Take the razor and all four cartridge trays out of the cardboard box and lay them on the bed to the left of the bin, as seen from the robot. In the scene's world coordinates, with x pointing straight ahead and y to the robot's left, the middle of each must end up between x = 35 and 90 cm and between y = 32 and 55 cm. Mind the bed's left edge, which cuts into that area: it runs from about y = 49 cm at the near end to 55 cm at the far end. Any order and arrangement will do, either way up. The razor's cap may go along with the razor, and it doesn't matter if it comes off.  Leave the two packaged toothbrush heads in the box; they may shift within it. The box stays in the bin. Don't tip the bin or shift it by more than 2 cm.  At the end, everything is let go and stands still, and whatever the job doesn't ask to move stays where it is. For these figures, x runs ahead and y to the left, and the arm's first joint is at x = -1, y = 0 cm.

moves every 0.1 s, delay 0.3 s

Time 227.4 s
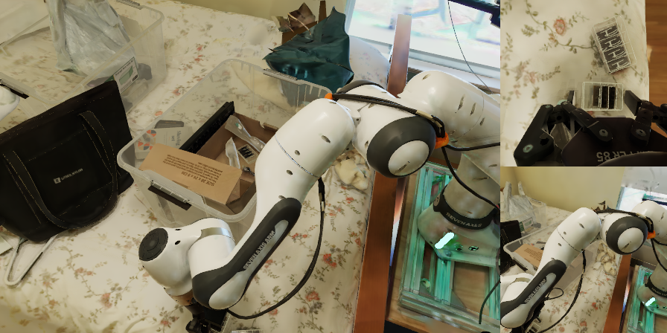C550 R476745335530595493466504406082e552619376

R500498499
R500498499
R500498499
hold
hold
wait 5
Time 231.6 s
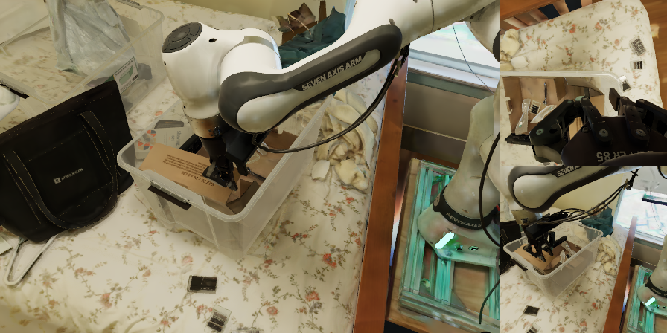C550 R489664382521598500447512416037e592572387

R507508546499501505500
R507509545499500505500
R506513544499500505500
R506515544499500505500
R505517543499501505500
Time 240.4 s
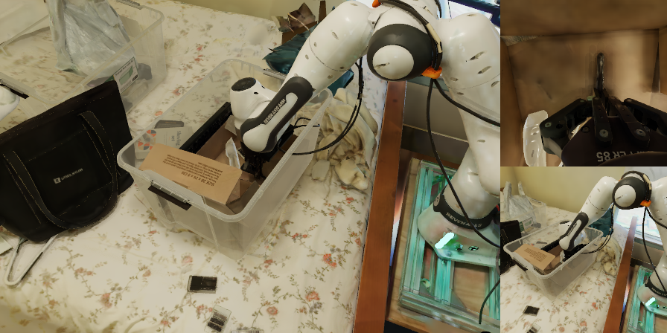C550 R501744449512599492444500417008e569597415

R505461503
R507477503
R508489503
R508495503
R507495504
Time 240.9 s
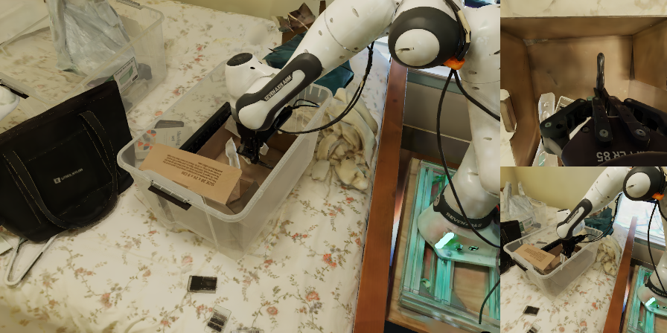C550 R499727450511599491445498417008e575589412

R505494505
R504493504
R503494503
R502495500
R501497499
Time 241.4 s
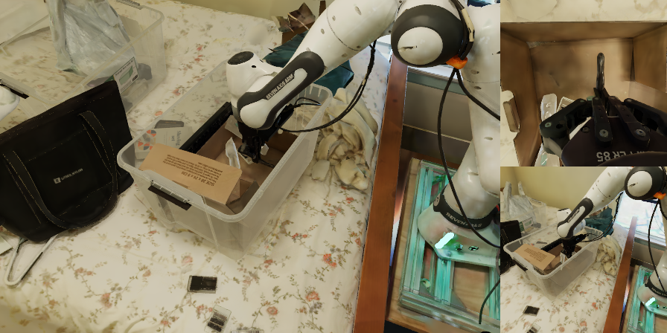C550 R500726450512599491445499417008e576588412

hold
hold
hold
hold
hold
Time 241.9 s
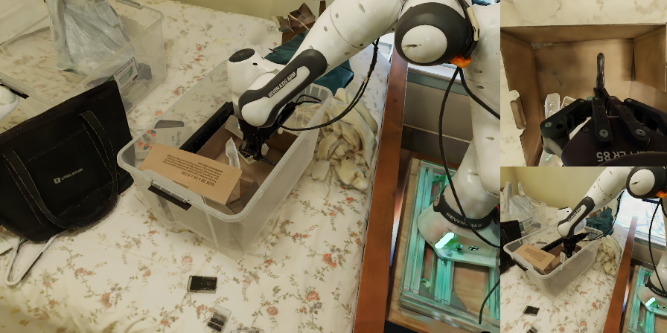C550 R501724450512599492444500417008e577587411

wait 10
R499495500
R498488500
R495472497500498501493
R493456494500496501493
R488438485500492501493
R485427477499489501493
R483423468499485501493
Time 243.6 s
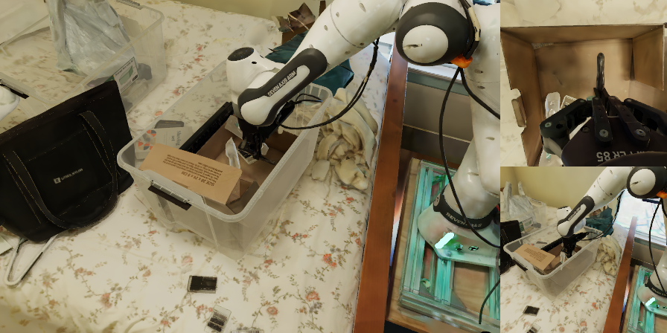C550 R500722450512599493445500417008e578586410

R482424462499483501493
R484429458499482501493
R485433455499481501493
R488441454499482501493
R491448454499483502493
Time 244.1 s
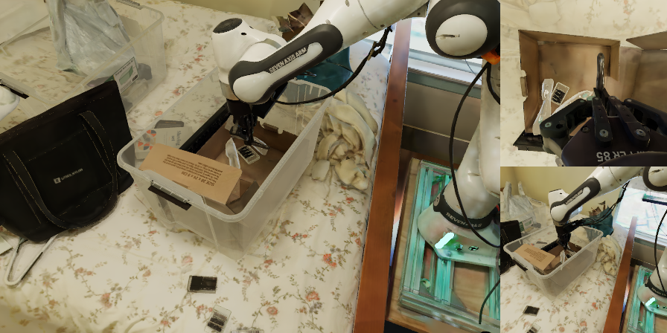C550 R494697441513599494456500410008e585579404

R495458457499485502493
R498465460499486501493
R501472461500487501493
R503475460500488501493
R504478459500488501493
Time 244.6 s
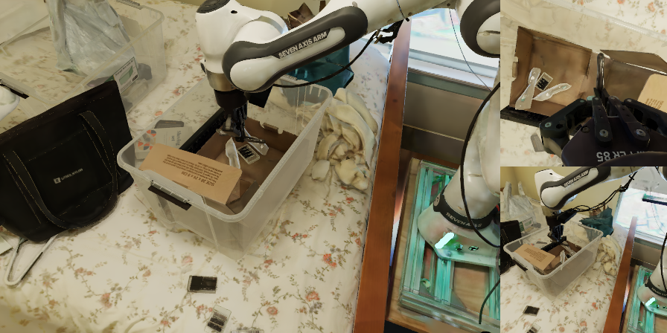C550 R489676423512599496474499403008e592573397

R506481457500488502493
R509484456500489502493
R511487456500489502493
R514490455500489501493
R515493454500490501493
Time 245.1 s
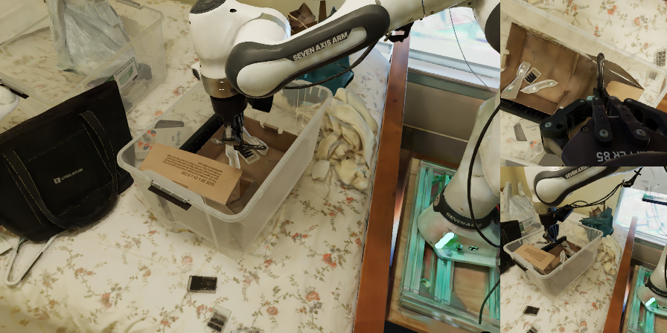C550 R489668407512599498487499401008e596571393

R515495455500490502493
R515498455500491502493
R514500454500492502493
R512502455500493503493
R511506454500494503493
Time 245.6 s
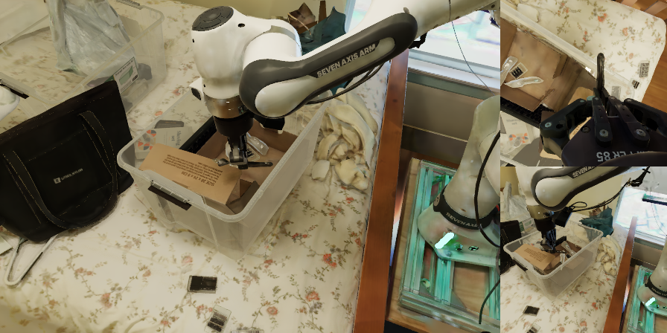C550 R492665390512599500499500400008e600569388

R510510454500494504493
R509513456500494504493
R508518458500495504493
R508522460500495503493
R507525462500496503493
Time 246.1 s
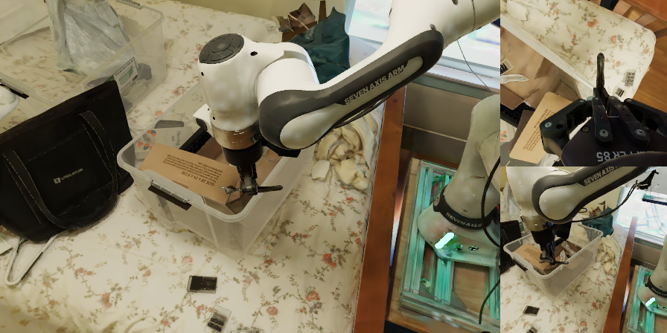C550 R497667373512599502509501400008e603568385

R505530465500496503493
R502535467500497503493
R500538469500497503493
R499543472500498502493
R498545474
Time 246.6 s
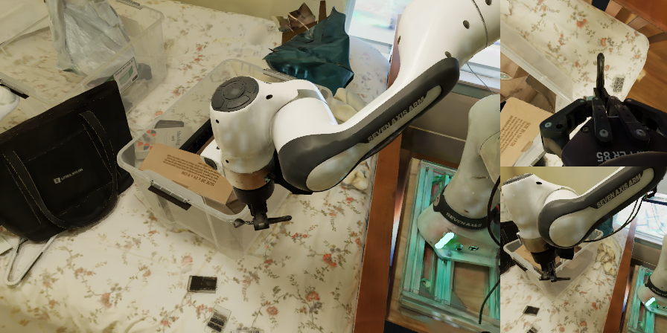C550 R501675358512599503515501401008e603568382

R497545476499498501493
R497547479
R496548480
R496548482
R495549483499500501493
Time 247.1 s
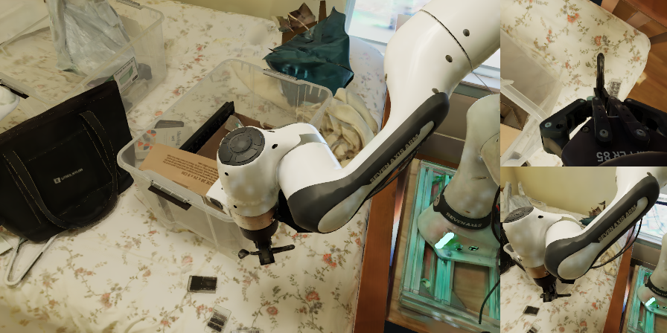C550 R503690349512599505518502402008e597571380

R494549484
R493550484498500501493
R492550485
R491551487498500501493
R489551488
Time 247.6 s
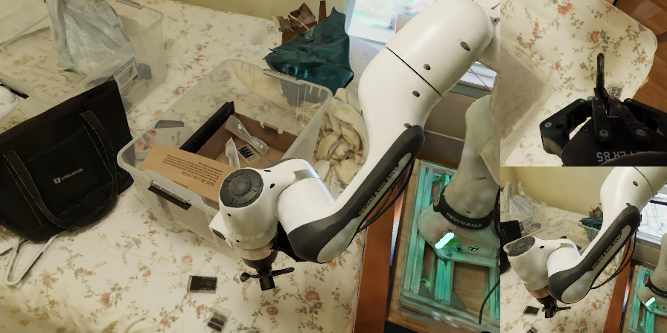C550 R504707344513599505519503402008e587576379

R488551489498500501493
R488551489
R488548491
R489543492
R489536493
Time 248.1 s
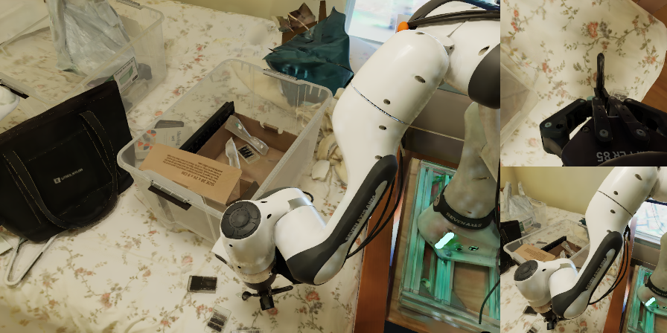C550 R504725342515599505520502402008e577583377

R489529494
R489523494
R490519494
R491516495
R491514495
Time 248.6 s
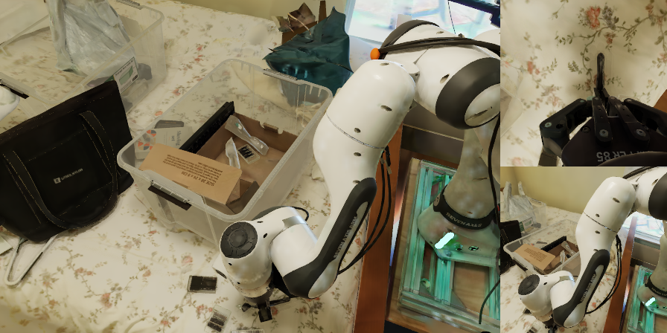C550 R503739341515599504520501402008e569591376

R491513495
R491512496
R494508496
R496504497
R496502497499501502518
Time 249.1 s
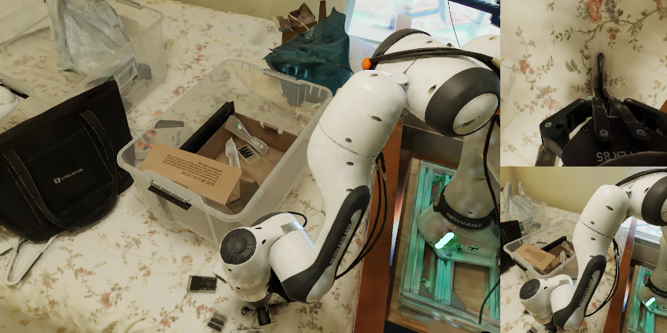C550 R503744340515599504520501402008e566594375

R496501497499501502518
R496501497499501502518
R496501497499501502509
R496501497
R496501497
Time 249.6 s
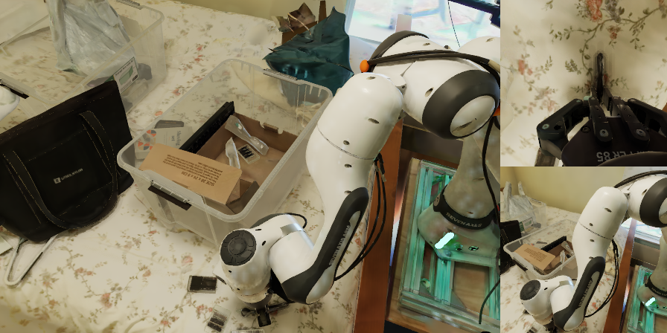C550 R503745340515599504520501402021e565595375

R498501498
hold
hold
hold
hold
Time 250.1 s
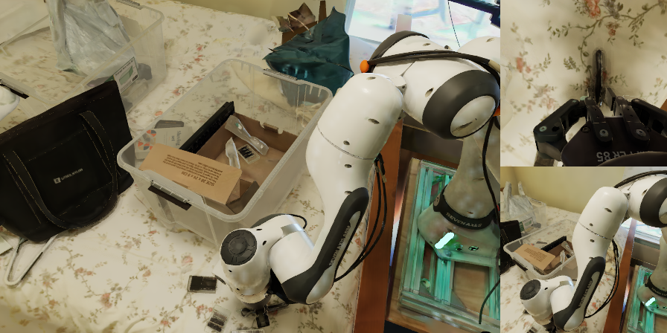C550 R502745340514599503519500402026e565595375

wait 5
R500493500
R500487500
R501470501
R502453501
R507433505501502499500
R515418508503504498500
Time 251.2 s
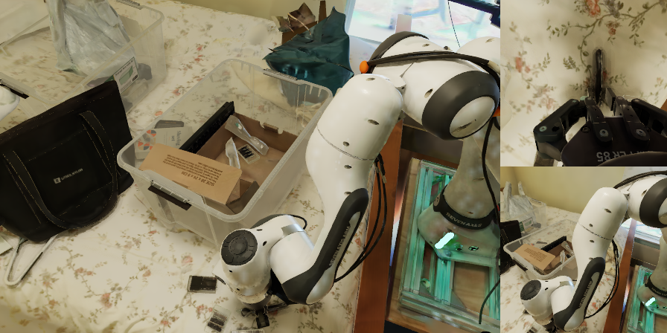C550 R502745340513599503519500402026e566594375

R521410515504507498534
R521432514503506498534
R525434518503507499531
R527436525503510498523
R528431532503513498514
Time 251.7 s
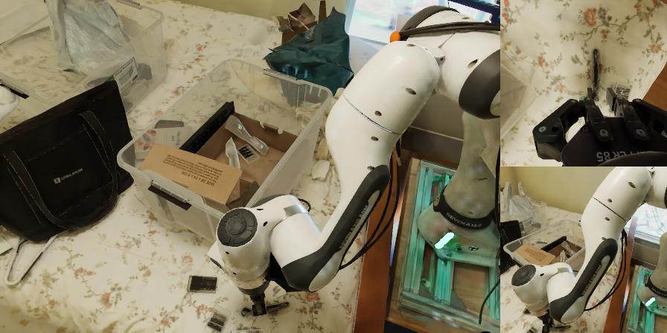C550 R500724341511599505515504401032e576584376

R527427541502517499505
R527426548502519500500
R526433551502519500500
R526441552501519500500
R523452547500517500500
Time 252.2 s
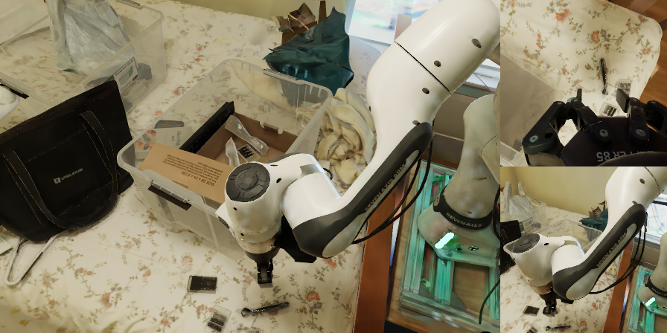C550 R505701350511599508500508400060e593573379

R521461543499516500500
R518468541499515499500
R516471541499514499500
R514473540499514499500
R512475541498513499500
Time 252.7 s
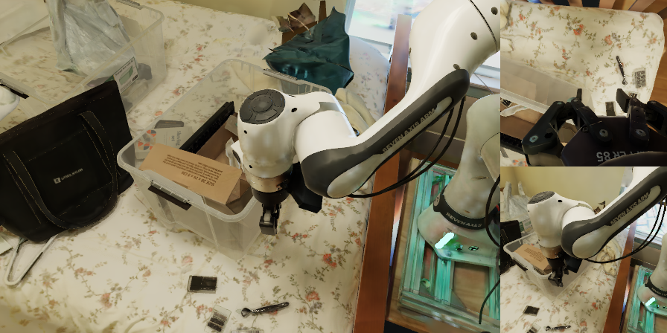C550 R509682369509599507478509403060e610566383

R510477542498513498500
R509480541498513498500
R507483542498512498500
R504485542498512498500
R502487542497511498500
